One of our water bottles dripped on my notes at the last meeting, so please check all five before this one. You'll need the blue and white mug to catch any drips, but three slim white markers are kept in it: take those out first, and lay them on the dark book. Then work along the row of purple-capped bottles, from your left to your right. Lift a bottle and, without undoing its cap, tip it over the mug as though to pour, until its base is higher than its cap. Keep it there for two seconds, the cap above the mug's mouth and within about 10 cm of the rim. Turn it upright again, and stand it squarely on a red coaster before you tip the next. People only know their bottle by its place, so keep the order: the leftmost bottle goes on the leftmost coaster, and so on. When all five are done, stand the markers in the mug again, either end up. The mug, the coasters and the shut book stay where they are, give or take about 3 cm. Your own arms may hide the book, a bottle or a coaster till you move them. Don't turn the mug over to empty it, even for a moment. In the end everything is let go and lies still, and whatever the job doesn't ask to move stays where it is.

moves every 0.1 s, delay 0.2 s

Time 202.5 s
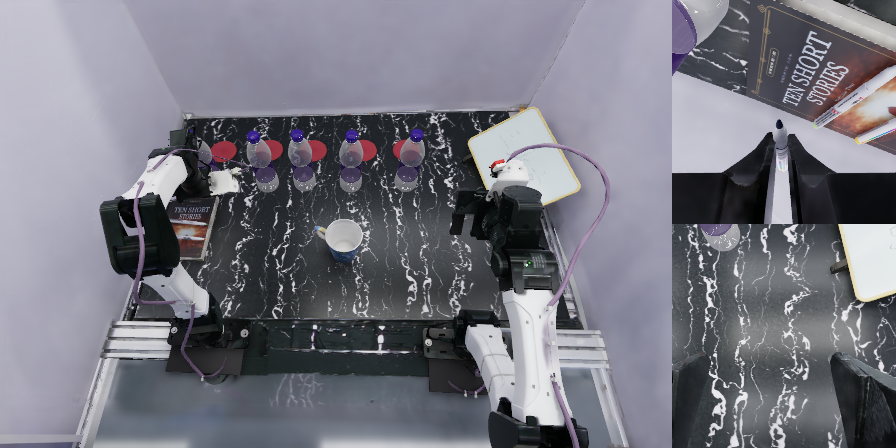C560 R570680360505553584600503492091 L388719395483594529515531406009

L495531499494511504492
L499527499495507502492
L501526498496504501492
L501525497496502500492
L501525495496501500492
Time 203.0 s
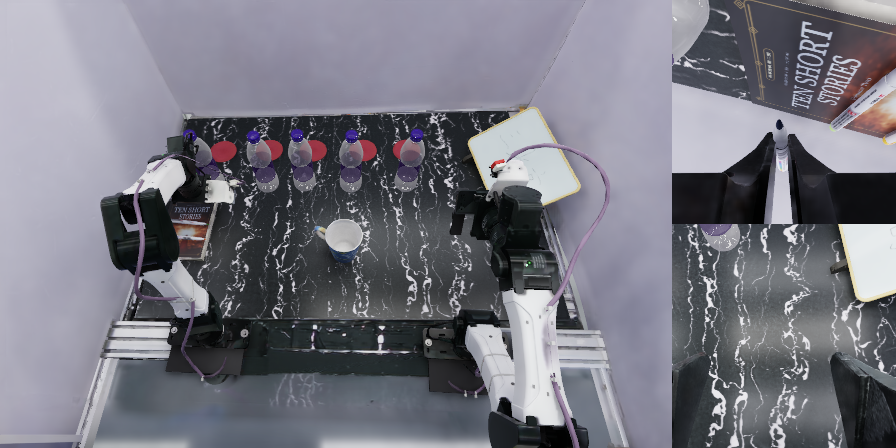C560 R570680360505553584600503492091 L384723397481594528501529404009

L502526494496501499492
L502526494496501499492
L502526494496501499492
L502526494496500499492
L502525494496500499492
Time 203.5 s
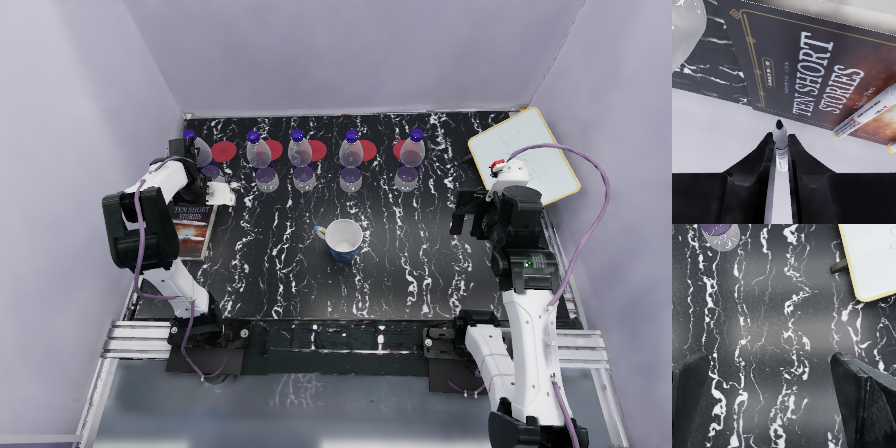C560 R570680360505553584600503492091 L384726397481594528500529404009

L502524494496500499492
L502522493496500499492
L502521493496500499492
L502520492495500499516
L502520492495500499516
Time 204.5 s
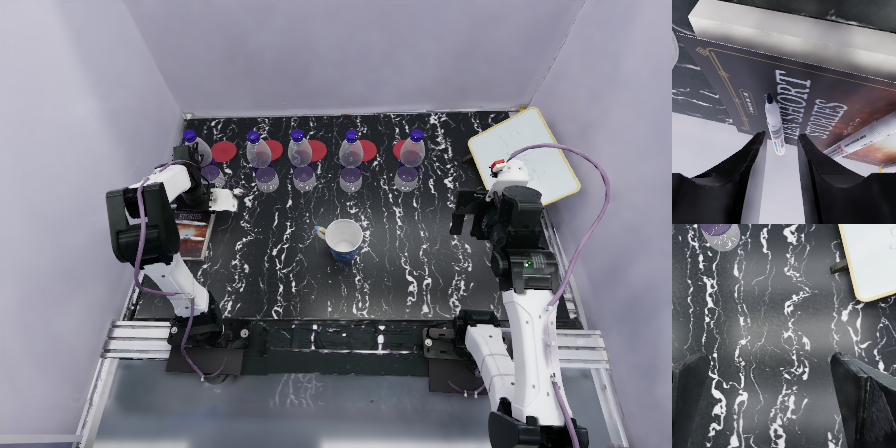C560 R570680360505553584600503492091 L385732395482595524500525403023

hold
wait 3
L500488500
L500477499
L501470500503497495500
L501464503508494491500
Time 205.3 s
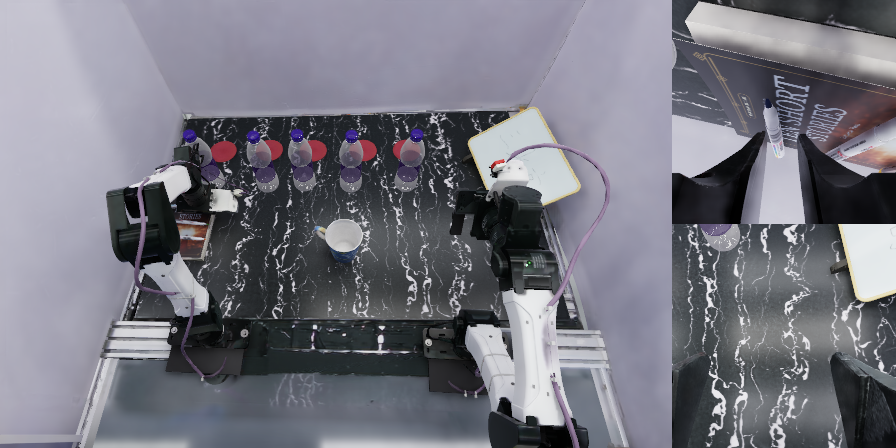C560 R570680360505553584600503492091 L385732395482595524500524403023

L504466507513490486500
L507473507515487483500
L511480509516486480500
L513482511517486479500
L514483514518486478505
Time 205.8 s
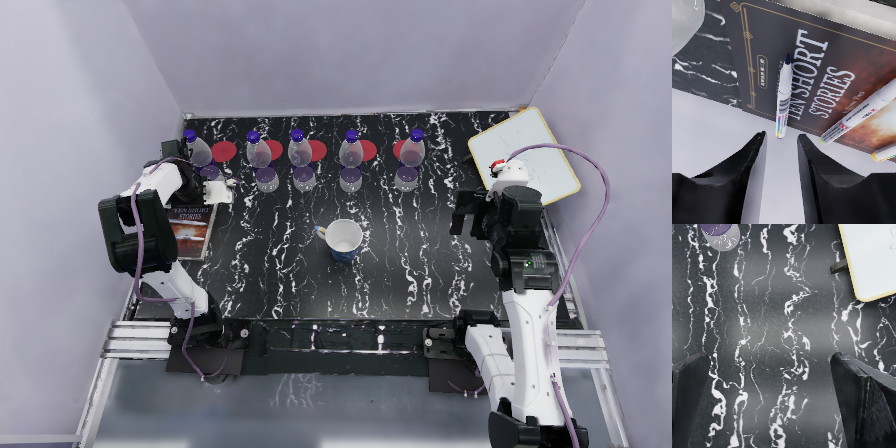C560 R570680360505553584600503492091 L385725395490594532513533407023

L515485514519486477505
L516486514518487477512
L516486514519487476509
L515484516519487476516
L515483517520487476510
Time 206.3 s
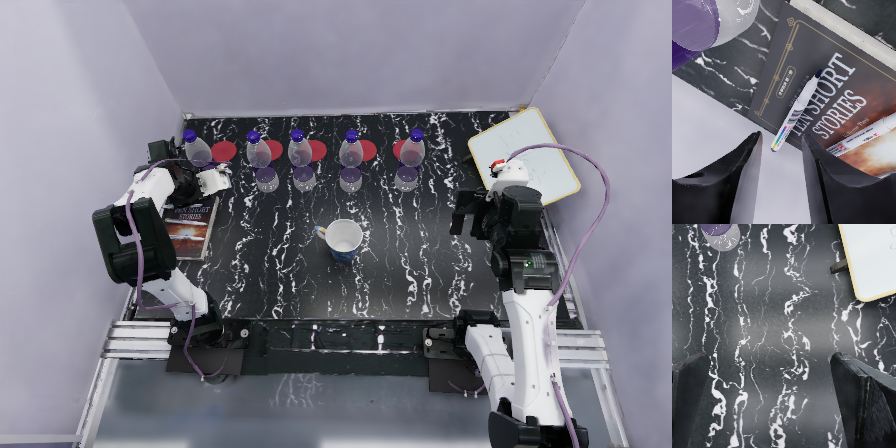C560 R570680360505553584600503492091 L388723398504588547538542418036

L514481518520487476516
L514480518520487476510
L512478517520488476516
L511476517520488476510
L510475517520488475516
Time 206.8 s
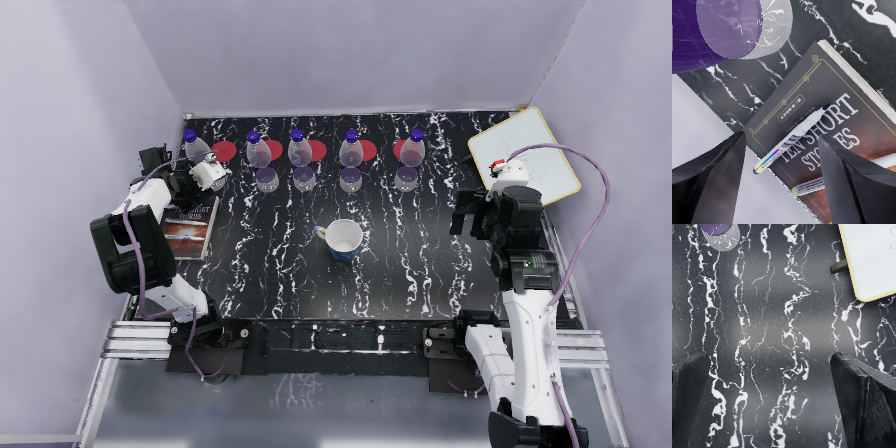C560 R570680360505553584600503492091 L392722400514577563562543434057

L510473517520489475510
L509472516520489475515
L509471515521490475509
L508469514521490475516
L507468514520491475510
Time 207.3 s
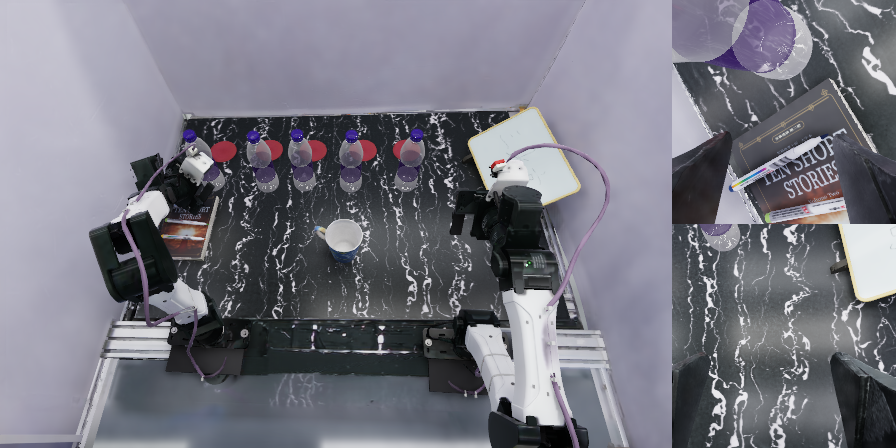C560 R570680360505553584600503492091 L394720403520561577582533453080

L506466514520491475507
L505465514520492475500
L504464511520492475500
L503462510519493475500
L502463509517495479500
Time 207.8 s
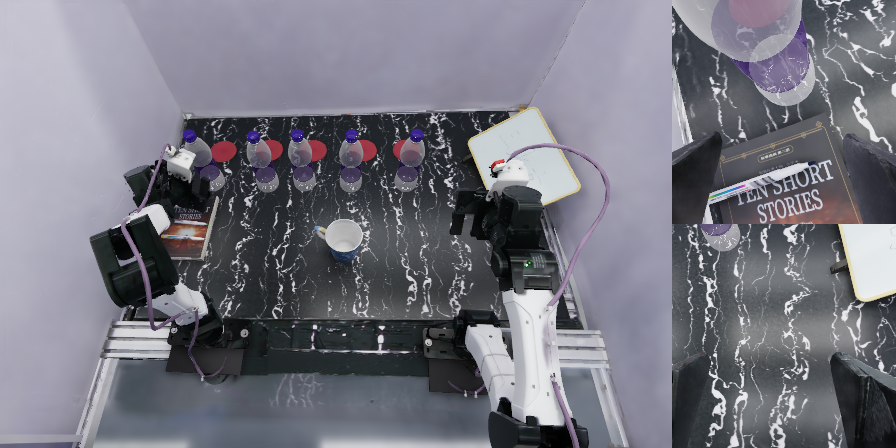C560 R570680360505553584600503492091 L395716405521542588595513471090

L503466508515497483500
L504472506512499490500
L504478504509501494500
L504482503507502497500
L503484503506502499500
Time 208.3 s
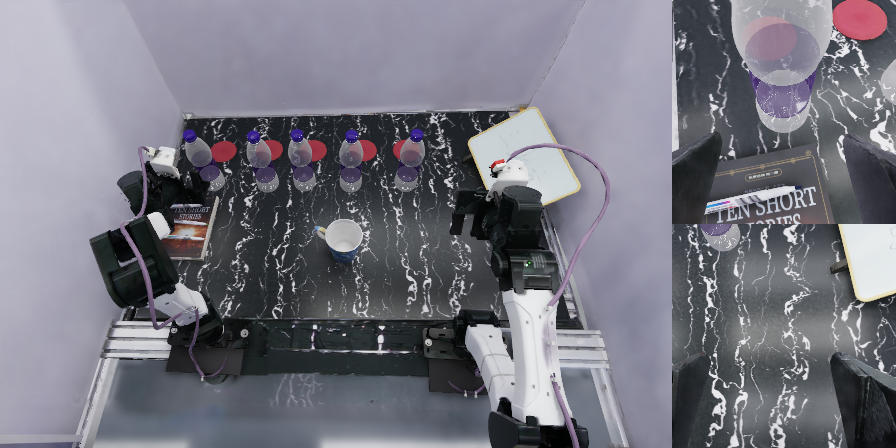C560 R570680360505553584600503492091 L395710406521528594598497479090

L502486503506502500500
L502486502506502500500
L502488502505502500500
L502491501503501500500
L501495500
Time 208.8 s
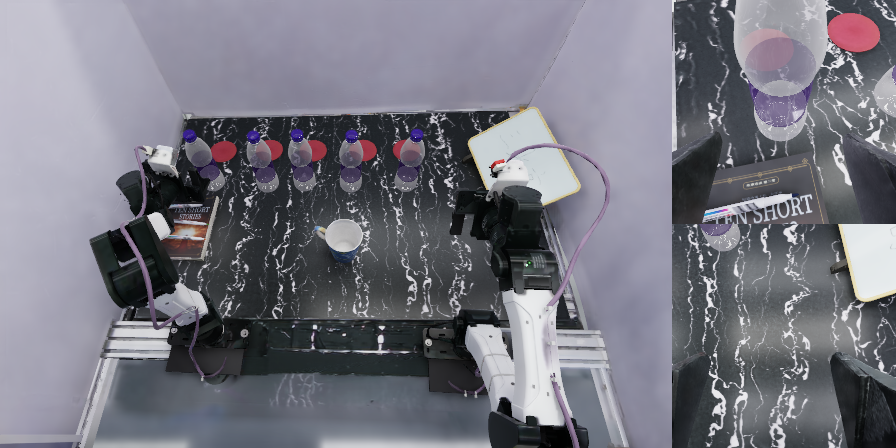C560 R570680360505553584600503492091 L396708407522524594597497478090

hold
hold
L500502500
L500502500
L500502500
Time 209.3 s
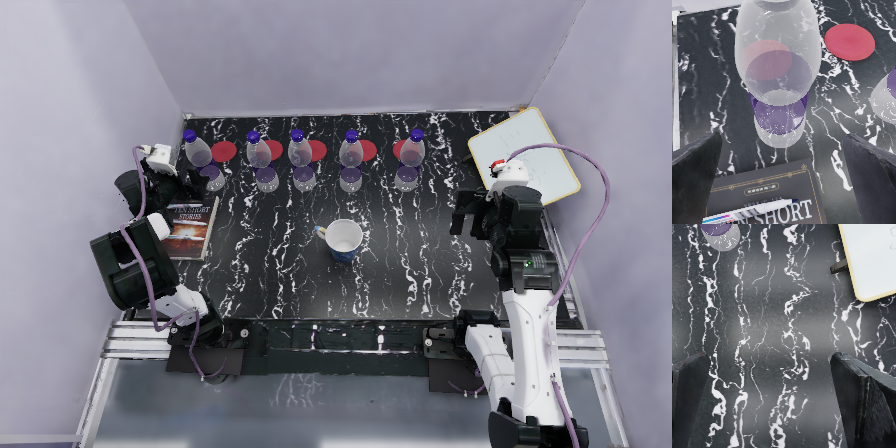C560 R570680360505553584600503492091 L396706407523522595597497477090

L500502500
L500502500
L499502500
L499502500
L499502500
L500506506
L500510511
L502514524
L504513533
L504505538503500502500
L499494532505499503500
L496489529506498503500
L497489526506498502500
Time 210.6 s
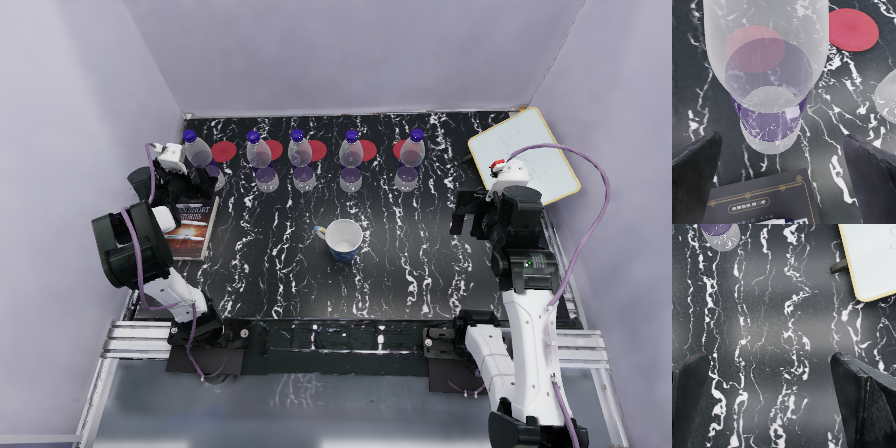C560 R570680360505553584600503492091 L399715414525527593597494476090

L500492526505498502500
L500494524504498502500
L499493520504498502500
L498492519504499502500
L498492519504499501500
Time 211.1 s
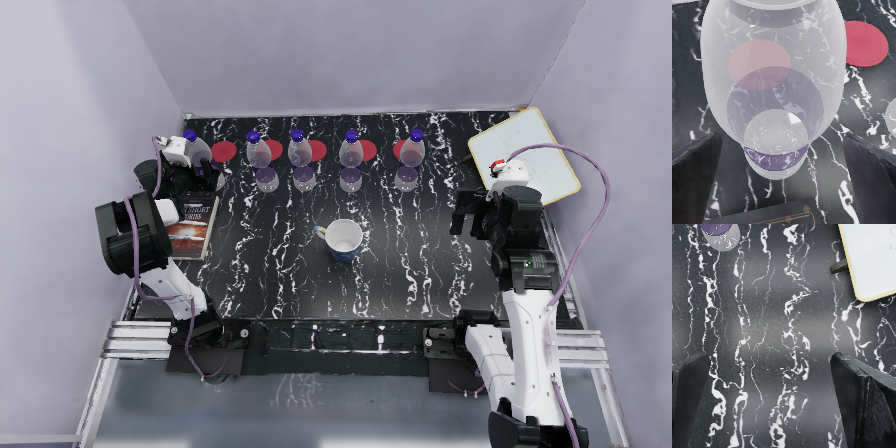C560 R570680360505553584600503492091 L399715420523526594597495477090

L499493519504499501500
L500494519504499501500
L500493516504499501500
L499491514504499501500
L498490512504499502500
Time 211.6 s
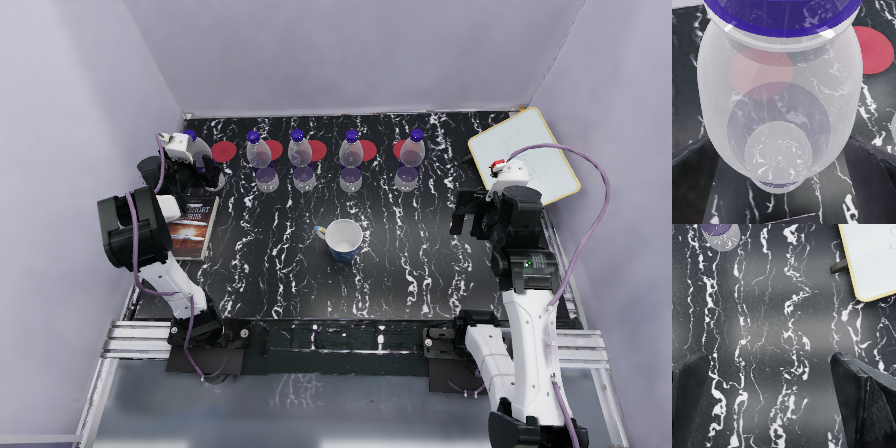C560 R570680360505553584600503492091 L400716423523526594597495477090

L498490511504499502500
L498490510504500502500
L499490510504500502500
L499491509504500501500
L499495506
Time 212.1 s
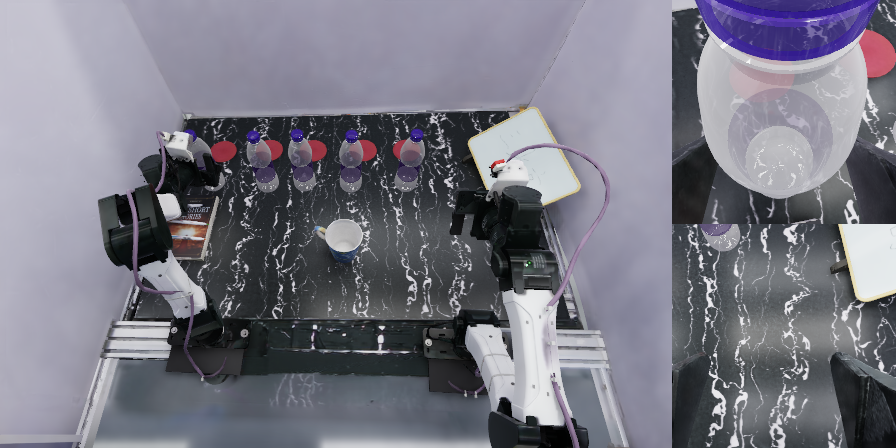C560 R570680360505553584600503492091 L399715425523525594597496478090

L499499502
hold
hold
hold
hold
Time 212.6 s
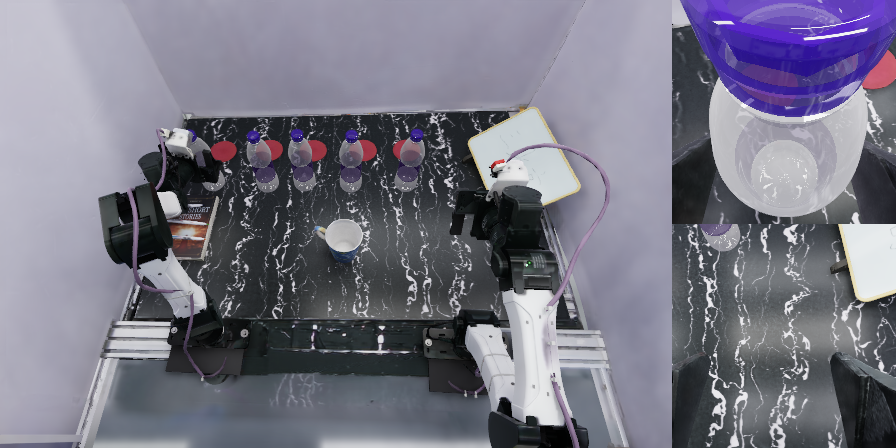C560 R570680360505553584600503492091 L399713426522523595597498477090

hold
L500501500500500500460
L500501500500500500460
L500501499500500500460
L499501499499499501460
L499501499499499501460
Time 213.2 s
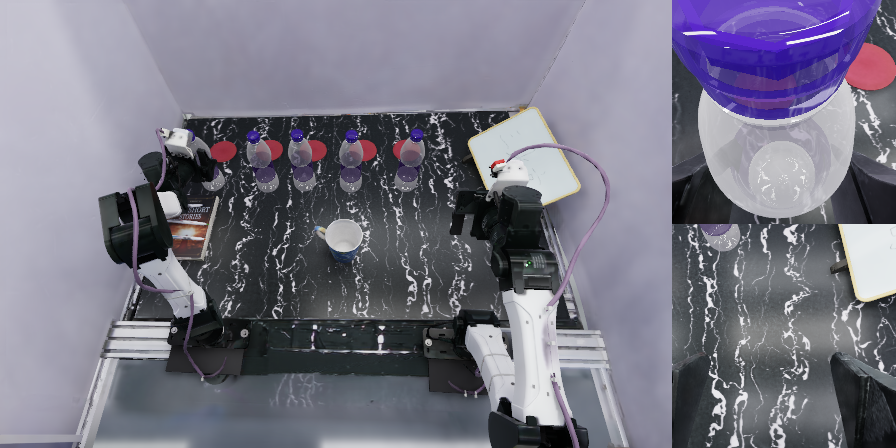C560 R570680360505553584600503492091 L399713426523522595597497477058

L499501499499499501460
L499489499
L500477499
L504461497497500496490
L507446494497500493490
L520442488497502490490
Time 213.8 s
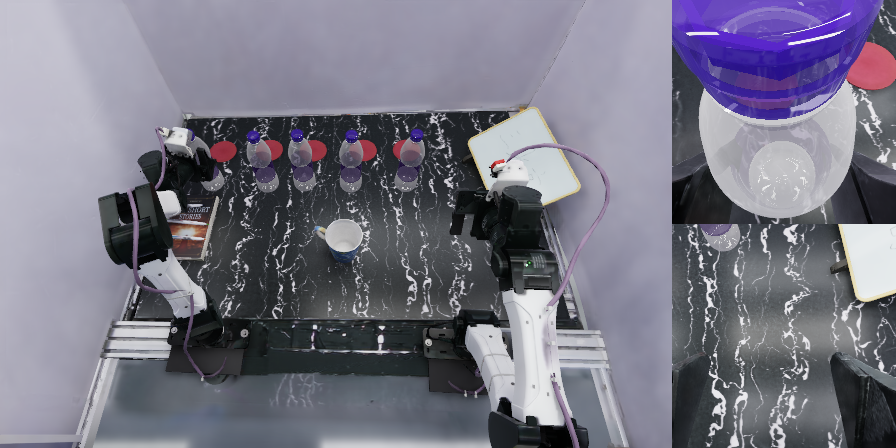C560 R570680360505553584600503492091 L399713426522526594598495479058

L530442484499503489490
L540448480499504488490
L534460484500504490490
L533467482499503491490
L532471480498502491490
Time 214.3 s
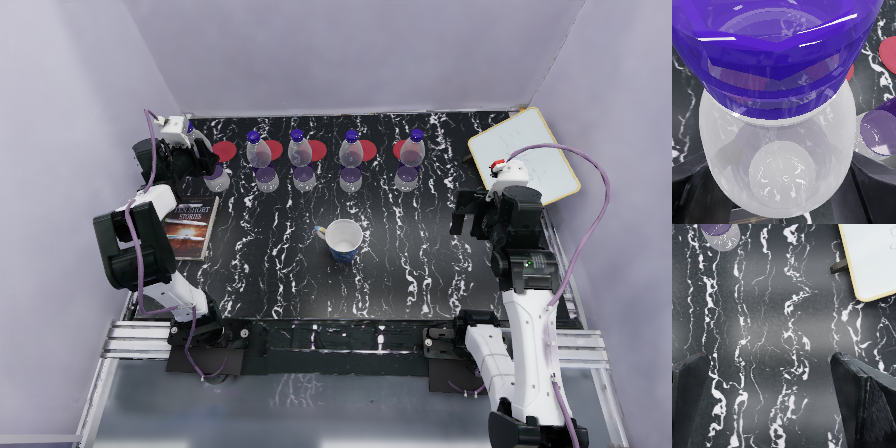C560 R570680360505553584600503492091 L409701419527533590596481479058

L538471475498503491490
L534472478500503492490
L535475476499503492490
L534481475497503492490
L539484471495503491490
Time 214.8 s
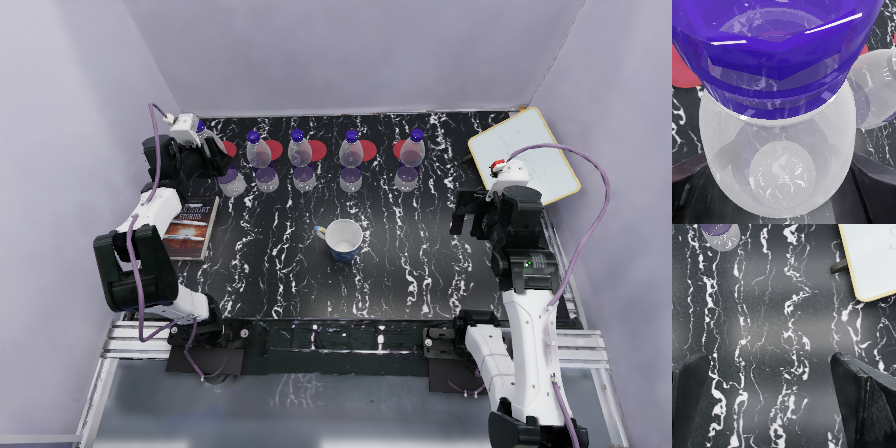C560 R570680360505553584600503492091 L420696412532537587593471478058

L533484475497503492490
L533483474497503492490
L533484474496503492490
L538485471495503491490
L533485475496503492490
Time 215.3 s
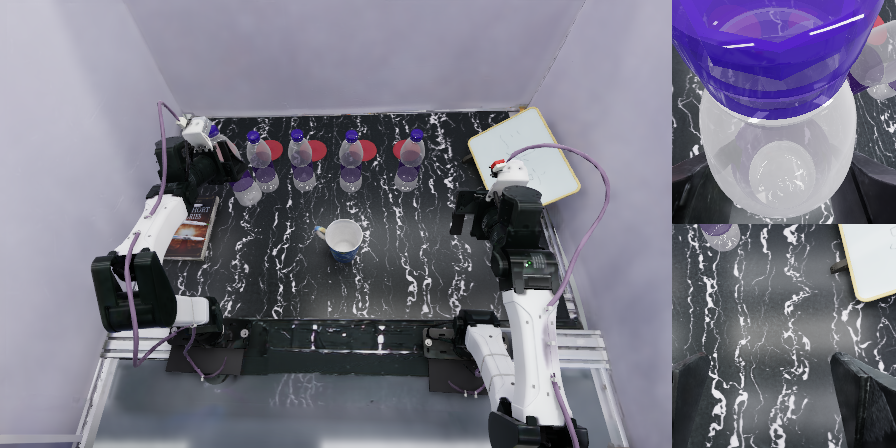C560 R570680360505553584600503492091 L432694403537543582590463479058

L532486474496503491490
L532487474495502491490
L537486471494503490490
L532486475496503491490
L531486475495502490490
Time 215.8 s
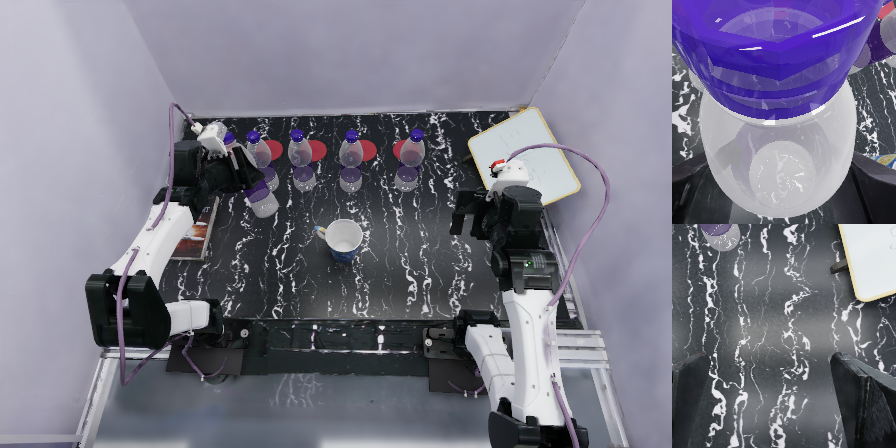C560 R570680360505553584600503492091 L445692393544548576586454479058

L531486475494501490490
L538485472493502489490
L532484476495502490490
L531482477495502490490
L531481478495501489490
